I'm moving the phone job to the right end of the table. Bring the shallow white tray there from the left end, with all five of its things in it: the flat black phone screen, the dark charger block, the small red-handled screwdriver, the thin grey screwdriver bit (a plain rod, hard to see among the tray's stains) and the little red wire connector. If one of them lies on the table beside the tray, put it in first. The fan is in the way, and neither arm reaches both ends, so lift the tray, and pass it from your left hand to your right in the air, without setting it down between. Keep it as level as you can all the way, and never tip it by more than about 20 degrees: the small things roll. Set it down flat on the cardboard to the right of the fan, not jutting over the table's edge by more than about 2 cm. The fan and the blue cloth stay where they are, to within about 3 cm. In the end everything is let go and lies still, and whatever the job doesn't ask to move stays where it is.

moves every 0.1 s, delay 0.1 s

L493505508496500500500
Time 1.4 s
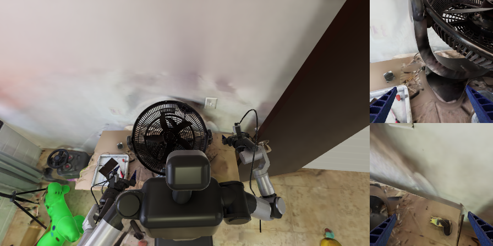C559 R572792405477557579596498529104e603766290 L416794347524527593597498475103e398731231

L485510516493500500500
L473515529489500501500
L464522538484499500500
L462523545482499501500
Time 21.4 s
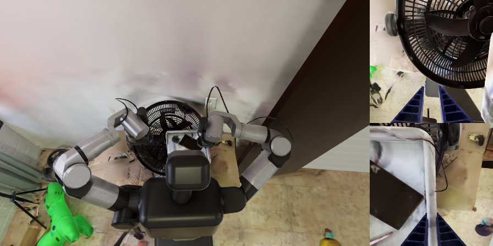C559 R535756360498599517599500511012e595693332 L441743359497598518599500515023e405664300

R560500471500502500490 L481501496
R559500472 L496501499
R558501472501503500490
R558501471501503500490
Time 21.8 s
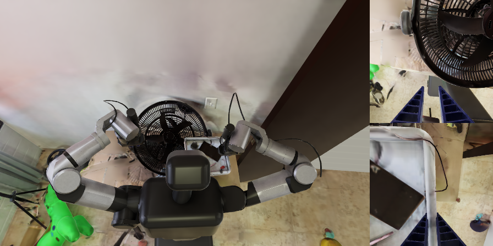C559 R561756349499598518600500508012e611694305 L436743358498598518599500515023e399668297

R557507473500503501490
R557514474499504501490
R544534482499503500490e489498445
R531552490e489493467
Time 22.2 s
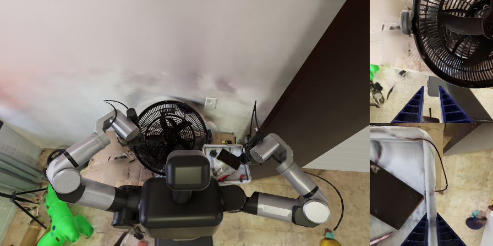C559 R584763341499598519600500506012e613696278 L436743358498598518599500515023e399668297

R515563494
R502566500
R496567502
R496567502
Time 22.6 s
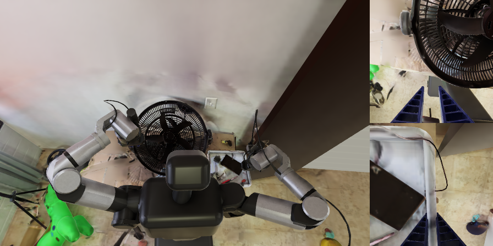C559 R588790342500598519600499505012e613695280 L436743358498598518599500514023e399668297

R496567503
R497566503
R499566503
R499566503
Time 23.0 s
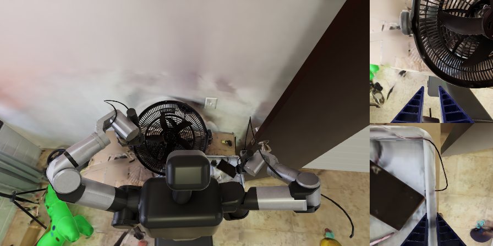C559 R587817346499598519600500505012e615701298 L436743358498598518599500514023e399668297

R500559503
R500552502
R501538502e500531515
R501526500e501525504
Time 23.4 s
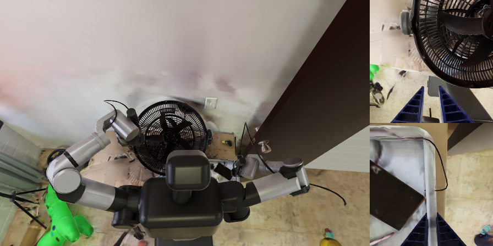C559 R587838347499599517600500506012e615712313 L436743358498598518599500514023e399668297

R500518502
R499514500
R499507501
R499502500
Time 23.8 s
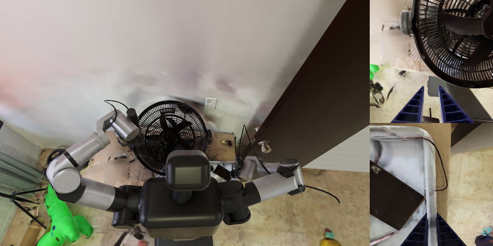C559 R587844347499598517600500505012e615718315 L436743358498598518599500514023e399668297

hold
hold
R499501500500501500514
R499501500500501500512
R499500500500500500509
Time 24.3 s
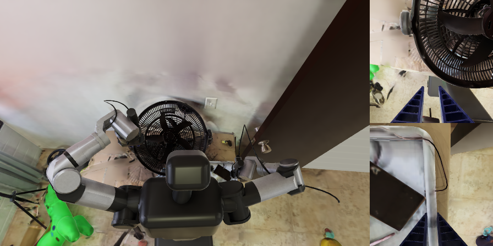C559 R587844347499598517600500505023e615718315 L436743358498598518599500514023e399668297

hold
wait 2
R500486500
R500473500
R497455502
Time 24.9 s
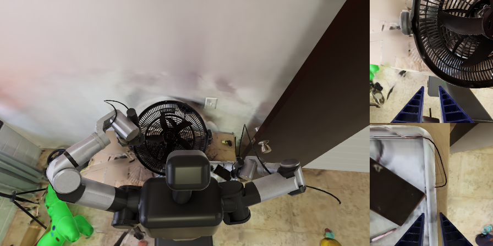C559 R587839347500599517600499504023e615714312 L436743358498598518599500514023e399668297

R493443502
R492451504
R492463503
R495481501
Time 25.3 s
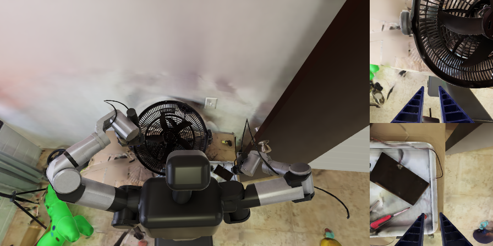C559 R585819347500599517600500504023e616704305 L436743358498598518599500514023e399668297

R498494502
hold
hold
hold
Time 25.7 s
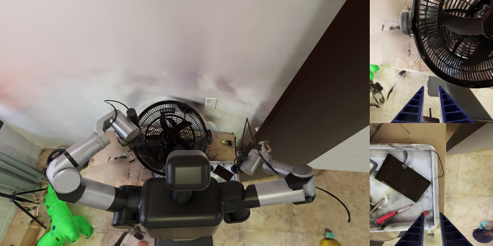C559 R584818347500598517600500504023e616702303 L436743358498598518599500514023e399668297

hold
hold
hold
hold
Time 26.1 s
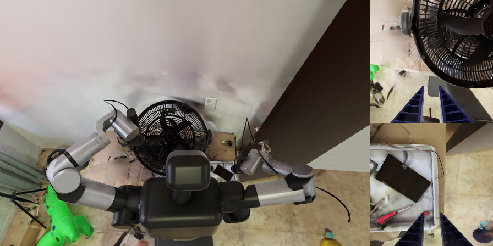C559 R584818347500598517600500504023e616702303 L436743358498598518599500514023e399668297

hold
hold
hold
hold
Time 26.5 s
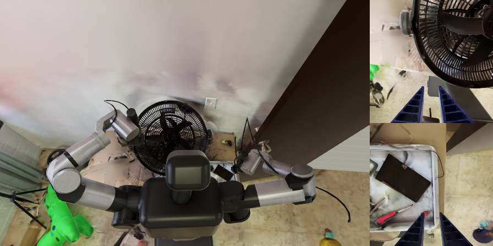C559 R584818347499598518600500504023e616702303 L436743358498598518599500514023e399668297

hold
